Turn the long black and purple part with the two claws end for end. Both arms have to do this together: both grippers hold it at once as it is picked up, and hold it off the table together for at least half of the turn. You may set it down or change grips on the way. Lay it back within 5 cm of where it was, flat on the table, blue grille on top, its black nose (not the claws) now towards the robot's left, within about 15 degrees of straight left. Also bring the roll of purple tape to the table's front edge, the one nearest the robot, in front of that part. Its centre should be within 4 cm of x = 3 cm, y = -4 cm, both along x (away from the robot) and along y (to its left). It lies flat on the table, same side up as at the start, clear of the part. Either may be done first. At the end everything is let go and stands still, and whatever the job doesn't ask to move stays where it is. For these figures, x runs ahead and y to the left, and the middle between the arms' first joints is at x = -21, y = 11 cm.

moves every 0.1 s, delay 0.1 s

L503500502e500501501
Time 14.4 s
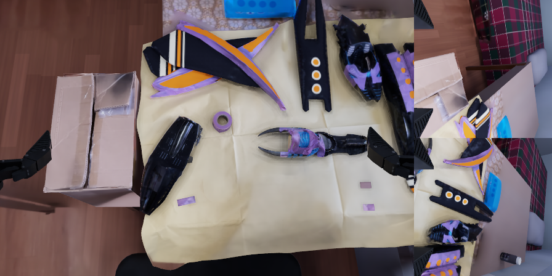C573 R581657311475557578595499530108e579645184 L414661309520557580597503474108e415646180

L510499507501502498500e500503506
L522497514502505496500e499505512
L534497520503508494500e498508519
L545495525503510493500e498509525
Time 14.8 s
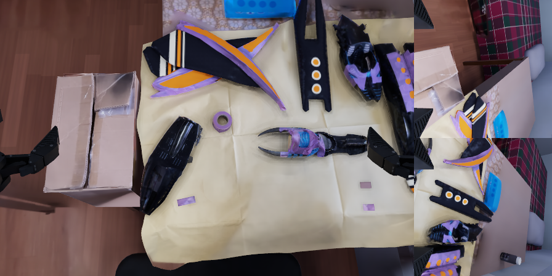C573 R581657311475557578595499530108e579645184 L421660313527554580595499469108e415648185

L555493528504513492500e498510531
L564489530504515492500e498510536
L573487529504517491500e498509541
L580483526504519492500e498507545
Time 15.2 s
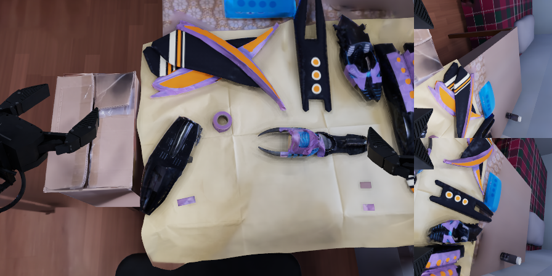C573 R581657311475557578595499530108e579645184 L450655325551545573584489447108e414651200

L584483522504520494500e498505548
L588482516504522495500e497501550
L588485509503523497500e497498552
L585488502502523500500e497494553
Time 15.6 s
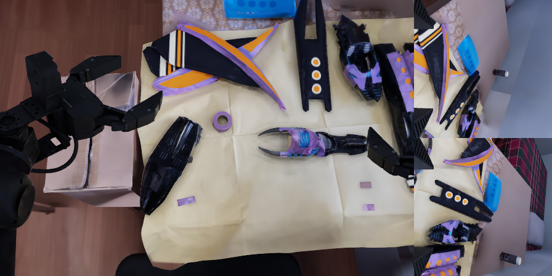C573 R581657311475557578595499530108e579645184 L481650329571539558567487427108e414652217

L582493495501523502500e497490553
L575499489501522504500e496485552
L565507485500521507500e496482549
L554515484500520510500e496478548
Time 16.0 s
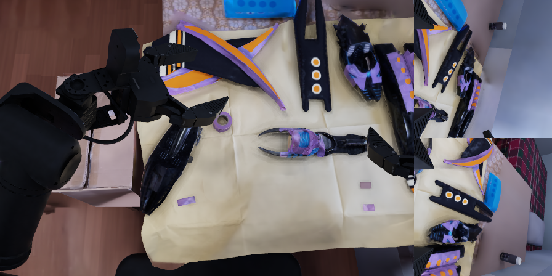C573 R581657311475557578595499530108e579645184 L514650323584543531539491408108e413646239

L543522483500518512500e495475545
L530529484500516514500e495473540
L518534488499513515500e495472537
L506536492499511515500e495471533
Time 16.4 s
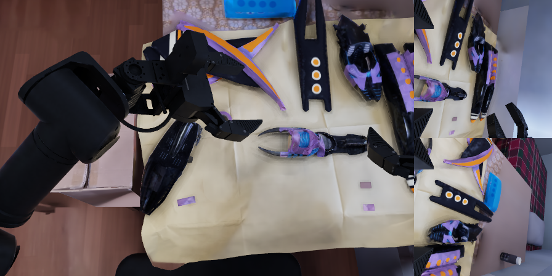C573 R581657311475557578595499530108e579645184 L524660317581557515521495402108e411637253

L495538497499509516500e494471529
L486537501499507516500e494471525
L480534504500505515500e494473521
L475531507500503514500e494475517
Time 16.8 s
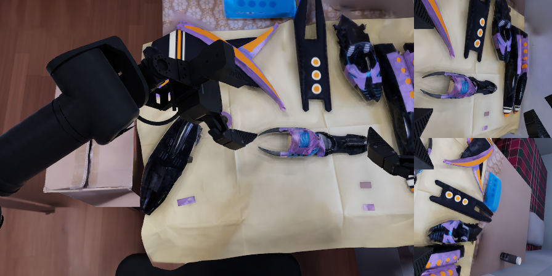C573 R581657311475557578595499530108e579645184 L519676317567574506511498401108e410625264

L473527508500502513500e495477514
L474522510500501511500e495480511
L477517509500500509500e496484508
L482512507500500506500e497488505
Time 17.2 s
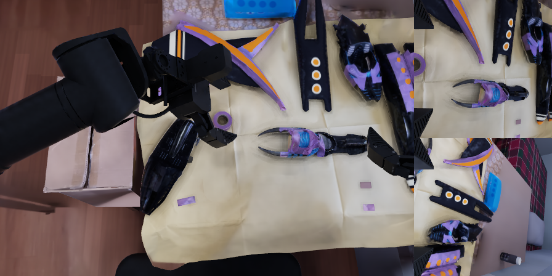C573 R581657311475557578595499530108e579645184 L511683320557582505510499401108e408619268

L488507504500500504500e497493503
L494503502e499497501
L498501501
hold
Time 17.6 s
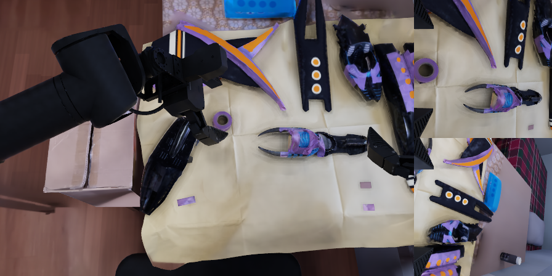C573 R581657311475557578595499530108e579645184 L508685321554584505510500401108e408617269

hold
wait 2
L501510499500500500460
L503518498500500500460
L502523497499500500460
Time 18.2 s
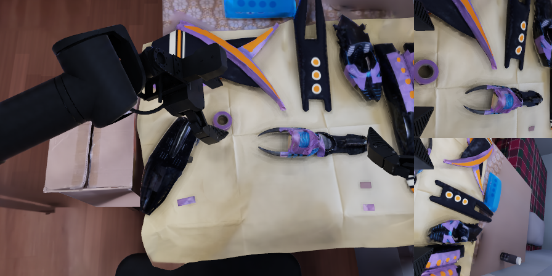C573 R581657311475557578595499530108e579645184 L509689321554584506510500401083e408618269

L501514498500500500471
L500511499500499500488
L501510499
L501512499
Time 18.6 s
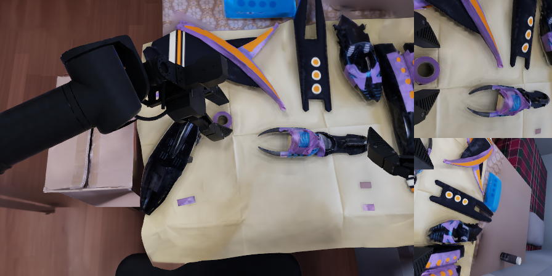C573 R581657311475557578595499530108e579645184 L509693321554584506511500401063e409620268

L501510499
L500509499
L500508499
L500508499
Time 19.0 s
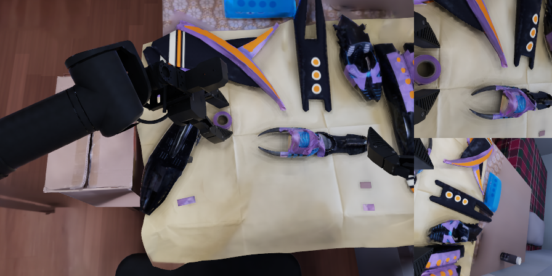C573 R581657311475557578595499530108e579645184 L509696321554584506511500401063e410621268

L501508499
L500506499
L499505499
L498505498
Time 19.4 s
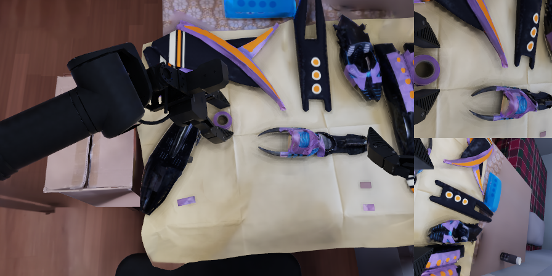C573 R581657311475557578595499530108e579645184 L510696321555583506511500401063e410621268

L498505498
L498505498
L498505498
L498505498
L498505498
L498505498
L498505498
L498505498
L498505498
L498505498
L498505498
L498505498499500501467
L498505498499500501467
L497506498499500501473
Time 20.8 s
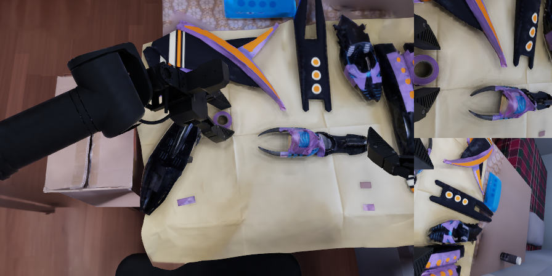C573 R581657311475557578595499530108e579645184 L511696321555583506510500401043e411621268

L495507497499499502487
L495507497499499502489
L495507497499499501489
L495507497499499501489
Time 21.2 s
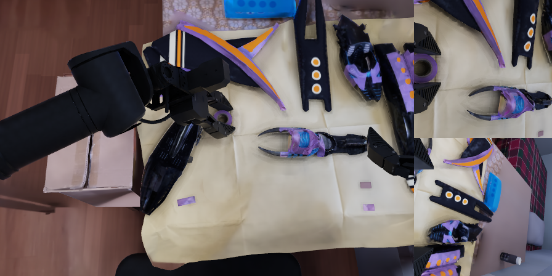C573 R581657311475557578595499530108e579645184 L511696321555583506510501401042e410621268

L497496494
L499485490499500502490
L506483480500502501490
L515483474501504499490
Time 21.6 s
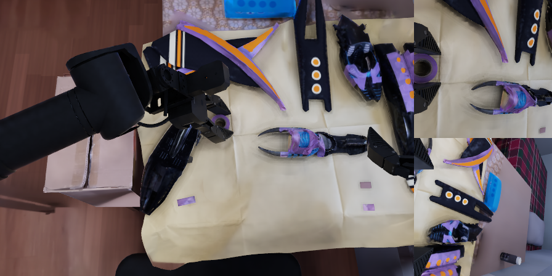C573 R581657311475557578595499530108e579645184 L511692315553585505509500400043e409621268

L517488467500504499490
L511492479
L513495479500502499490
L516497475500502499490
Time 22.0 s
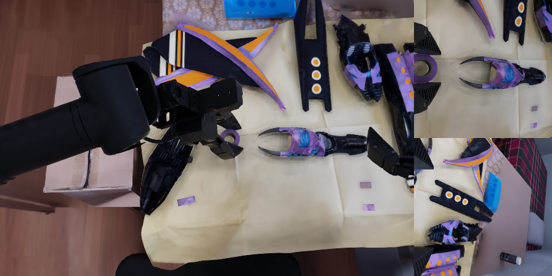C573 R581657311475557578595499530108e579645184 L515690307553585504507500400043e409622267

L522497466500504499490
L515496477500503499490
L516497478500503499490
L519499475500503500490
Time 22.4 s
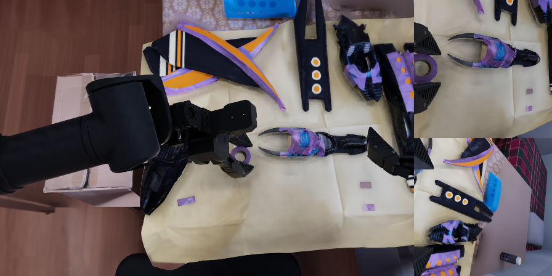C573 R581657311475557578595499530108e579645184 L520690297553584502503500400043e411625266

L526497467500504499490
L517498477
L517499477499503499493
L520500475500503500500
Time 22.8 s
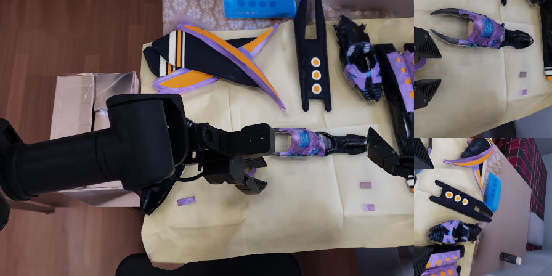C573 R581657311475557578595499530108e579645184 L528690287554584500499500400032e416628266

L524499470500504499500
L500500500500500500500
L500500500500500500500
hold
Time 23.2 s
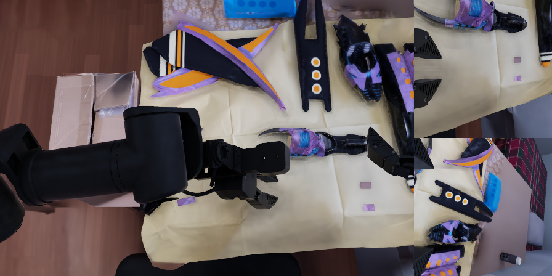C573 R581657311475557578595499530108e579645184 L531691282554584499497501400032e419630266

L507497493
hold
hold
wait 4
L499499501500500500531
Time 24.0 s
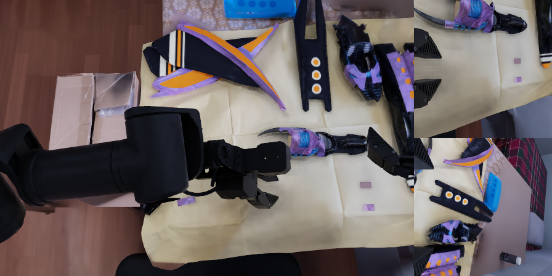C573 R581657311475557578595499530108e579645184 L532690281554584499497501400032e419630265

L498499502500499500531
L490498511500496500525
L483497519500494500510
L479498524500493500500
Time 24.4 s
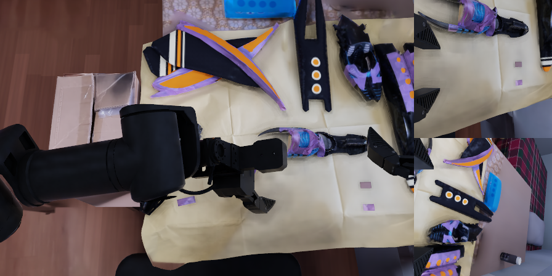C573 R581657311475557578595499530108e579645184 L529690285554584501501500400062e417629265

L481498522500493499500
L488499514500496499500
L490504511500496500500
L491508511499497500500
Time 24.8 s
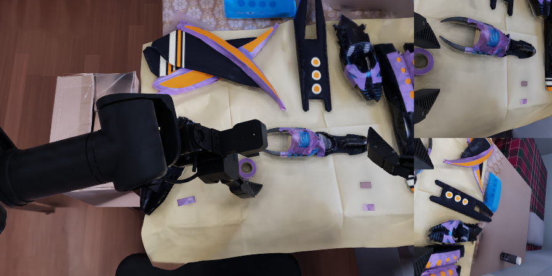C573 R581657311475557578595499530108e579645184 L524690291554584504508500400062e412629263

L490509511499497500500
L494510506
L498511501
L499511499
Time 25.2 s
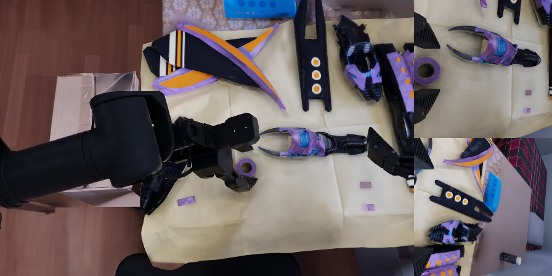C573 R581657311475557578595499530108e579645184 L522693294555584506510500401062e411629262

L499509499
L499508499
L499508500
L499509500
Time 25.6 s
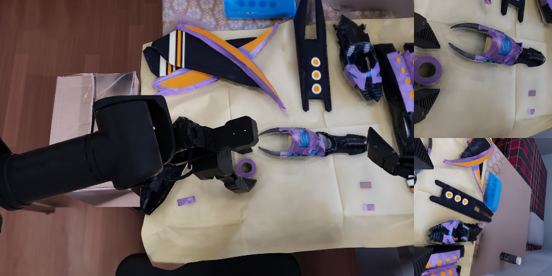C573 R581657311475557578595499530108e579645184 L522696294555584505510500401062e411630262

L499508500
L500505499
L498505498
L498505498
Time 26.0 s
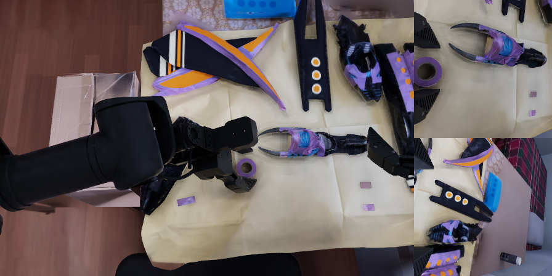C573 R581657311475557578595499530108e579645184 L522696294555583506510500401063e411630261

L498505498
L498505498
L498505498
L498504498
L498504498
L498504498
L498504498
L498504498
L498504498
L498504498
L498504498500500501468
L498504498500500501468
L497503498499500501473
L495503499499499501487
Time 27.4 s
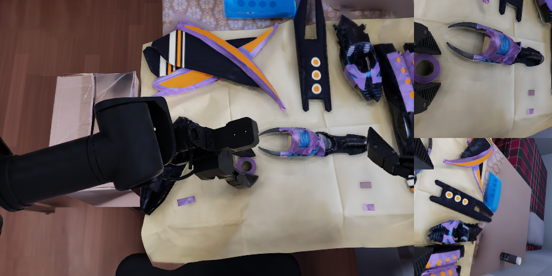C573 R581657311475557578595499530108e579645184 L523696294555583506510500400042e411630261

L495503499499499501489
L495503499499499501489
L496503499500500501489
L497493498
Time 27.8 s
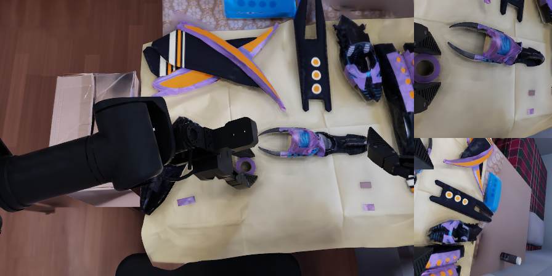C573 R581657311475557578595499530108e579645184 L522696294555583506510500401042e411630261

L499482497
L511479489500503500490
L522481482501506499490
L523486476501506499490
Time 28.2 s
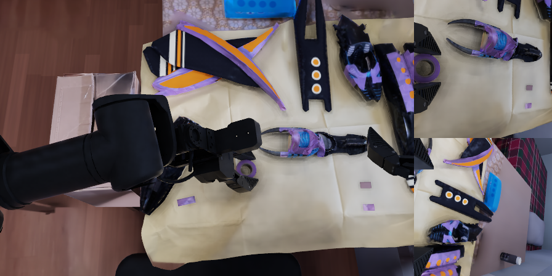C573 R581657311475557578595499530108e579645184 L525690289554584503507499400042e413630263

L522492476501506500490
L523497474500507500490
L522499475500507499490
L514499484501504500490
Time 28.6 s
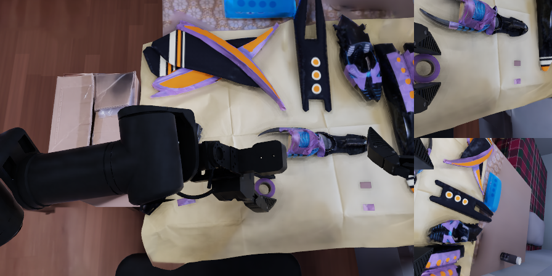C573 R581657311475557578595499530108e579645184 L533689278554584498498499400042e419631264

L510505491501502500490
L508510492500502499490
L505513494e502499502
L504510495500502500490e502498502
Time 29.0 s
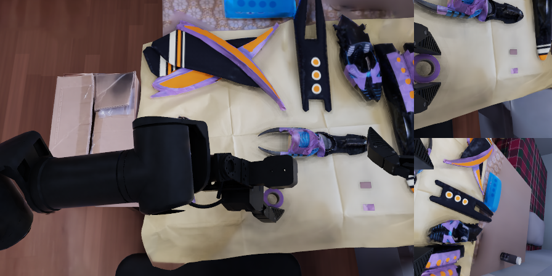C573 R581657311475557578595499530108e579645184 L536692274555583497495499400042e421632264

L503507498
L504505497
L504505497
L503505498
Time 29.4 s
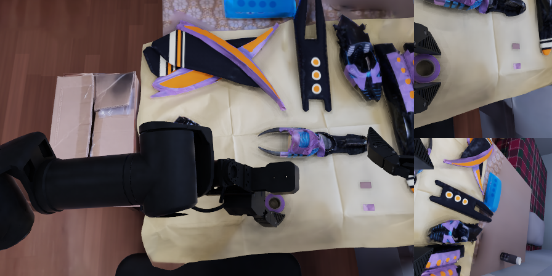C573 R581657311475557578595499530108e579645184 L537695273554584497494500400042e422633264

L503505498500501500490
L503504498
L501504499
L499503499
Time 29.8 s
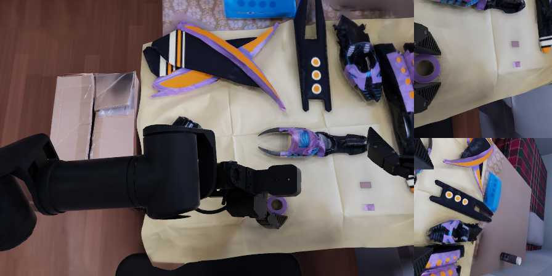C573 R581657311475557578595499530108e579645184 L538696273555583497493500400042e423633264

L498503499
L498503499
L498503499
L498503499
L498503499
L498503499
L498503499
L498503499
L498503499
L498503499
L498503499
R492501499498497499460 L498503499500500501521
R483501498495494498460 L498502499500500501521
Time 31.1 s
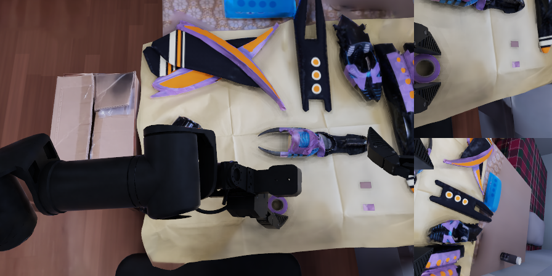C573 R580658310474559576595499533097e584645187 L538696273555584496493500400050e423633264

R474501499492489497460 L498497500500500501518
R469502499491486495460 L499491501500500500508
R473503500491484494473 L501483503
R476504499491484494482 L502477504
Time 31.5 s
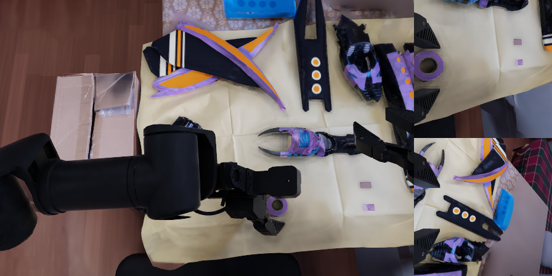C573 R570659309465569564588500548054e594642196 L537694272554584495493499400062e423632265

R484507500491485493492 L503475506501501498500
R486508499491484493500 L503475506
R491509500492485492500 L501476508501502498500
R494510500492485491500 L501477509501503498500
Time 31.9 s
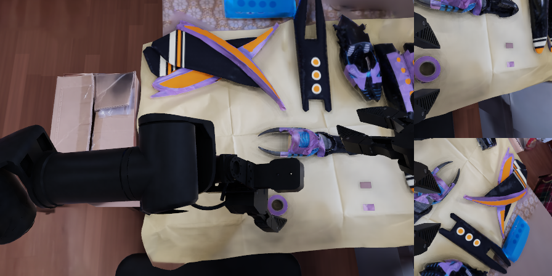C573 R564663309461580546576499565047e609634210 L537687273554584495492499400062e422630267

R497511499492484491500e532466530 L500480514501503497500
R500511500493484491500e530462528 L499482516500503497500
R505511501494485490500 L496489521501503497500
R506512500494485490500 L496493522501504497500e490482509
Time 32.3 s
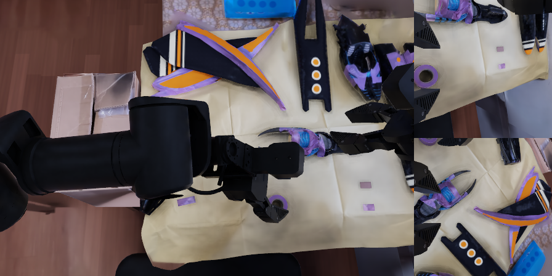C573 R563667308462588528559499581047e620621221 L537680279558581492487499401062e420624270

R507513500494485490500 L495497521500504498500e492483508
R509514500494485490500 L496497522501504498500
R511514500495485489500 L497499522501504498500
R513513501496485489500 L497500521500503498500
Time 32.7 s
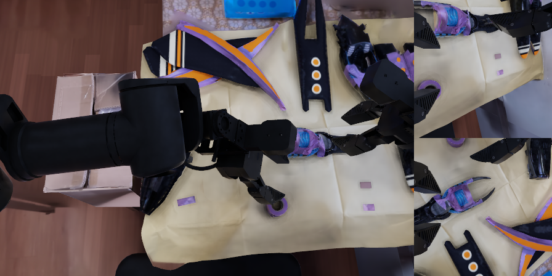C573 R566673307470595513540500592047e625609230 L535680286559580488480500402062e418620273

R514513502497485489500 L496501522500503498500
R515514502498485489500 L496501522500503498500
R514514501498486490500 L497501521500502498500
R513512500498488491500 L498500517500502499500
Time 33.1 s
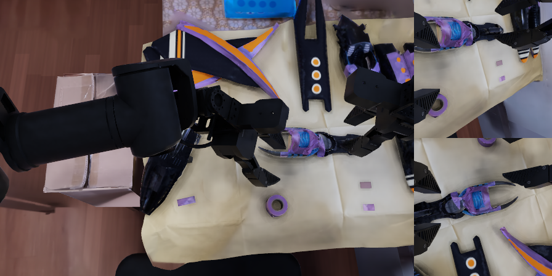C573 R571679307484599503517500598047e626603236 L534681295561578484476499403062e418617274

R511509501499490493500 L499500513501502499500
R509507501500492495500 L500499511501502499500
R509506501500494496500 L500499508
R507505500499496496500 L501498507500501499500
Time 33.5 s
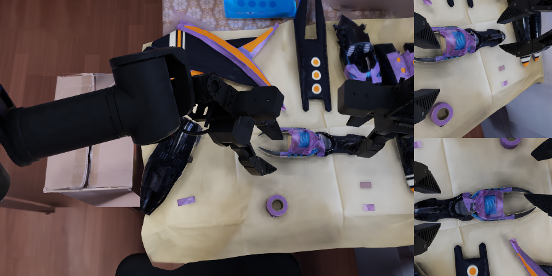C573 R574682308490600501507500600047e626602237 L533682298561578483474499403062e419617274

R506504500500496496500 L501498506
R504504501500496497500 L501499506501501499500
R505505500500496497500 L501498505
R505504501500496498500 L501498505500502499500
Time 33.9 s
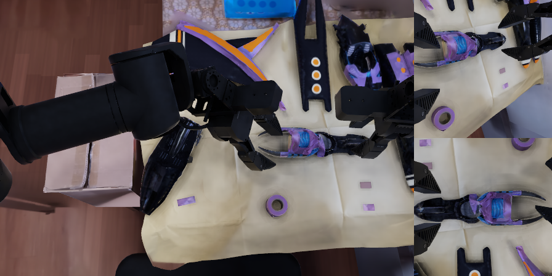C573 R577683308495600500502500600047e626602238 L533682300561577483474500404062e419617275

R502502500 L501497504
R503500501 L501498503
L502497500
L502497500
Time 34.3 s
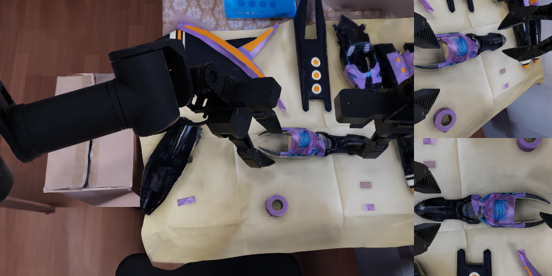C573 R577684308496600500500500600047e626602238 L533682301562577482473499404062e420617275

L502497500
L502497500
L502497500
L501498500
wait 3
R500508500 L503509501500499500470
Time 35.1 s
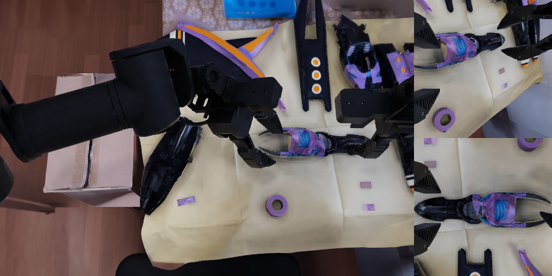C573 R577684308496600500500500600047e626603238 L533682301562577482472500404062e420617275

R500514501 L505517501501499500470
R498517499 L504521499500499500476
R498511499 L501514498499500500491
R498509499 L501512499
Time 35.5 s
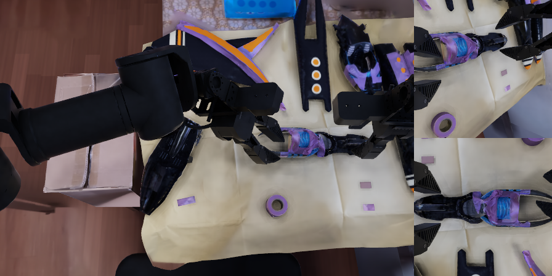C573 R578689308496600500500500600047e625604238 L535687301562576483473500404034e422619274

R498509499 L501512499
R498509498 L501513498
R498507499 L500511499
R498507499 L501509499
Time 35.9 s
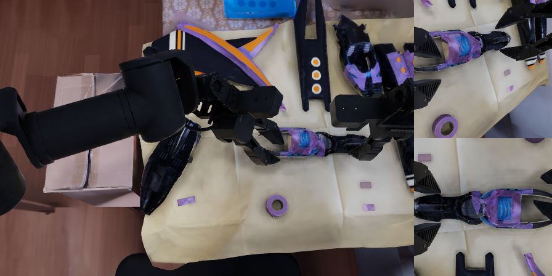C573 R578691309496600500500500600047e625605238 L536690301562576482472500404034e423620274

R498507499 L500510499
R498507499 L501509499
R498506499 L500510500
R498504499 L500507500
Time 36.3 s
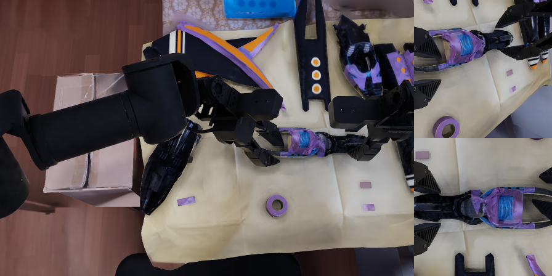C573 R578693309496600500500500600047e624606238 L536692301562576482472500404034e424621274

R498502499 L499505499
R498502499 L500503499
R498502499 L500503499
R499501499 L500502499
L499503499
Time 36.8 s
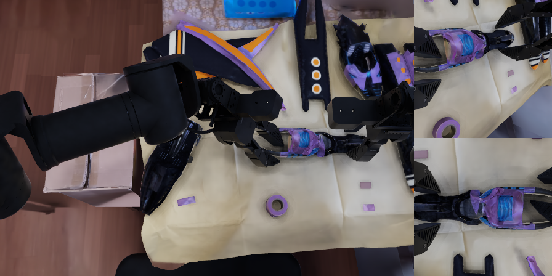C573 R578694308496600500500500600047e624607238 L536693301562576482472500404034e425622273

L499502499
hold
hold
hold
